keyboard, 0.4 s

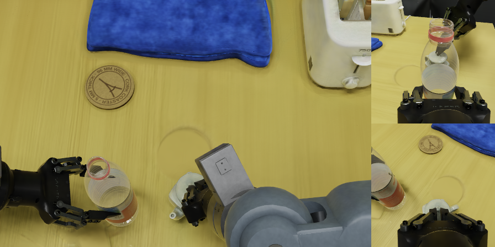R 12 830 252, -26 87 43, 86 0 51, 8. L -113 823 237, 78 62 11, 15 -1 -99, 60. Camera 932, 0 92 40, 100 0 0

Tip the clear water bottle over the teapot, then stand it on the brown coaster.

R> r20 x8 L> r18 x8
